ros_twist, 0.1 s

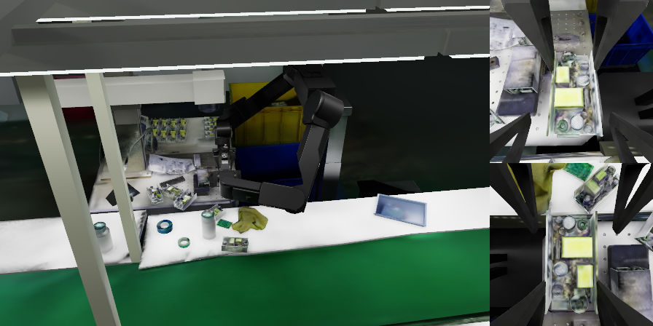R 380 62 107, 1 46 -89, 100 0 1, 49. L 385 133 100, 0 -78 -62, -100 1 -2, 85. Camera 455 1631 1210, -9 -82 -56, -99 10 0

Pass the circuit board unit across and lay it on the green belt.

right_twist: {linear: {x: 0.000, y: 0.000, z: 0.000}, angular: {x: 0.00, y: 0.00, z: 0.00}}
right_gripper: {position: 0.005}
left_twist: {linear: {x: -0.004, y: -0.005, z: -0.002}, angular: {x: 0.00, y: 0.00, z: 0.00}}
left_gripper: {position: 0.086}
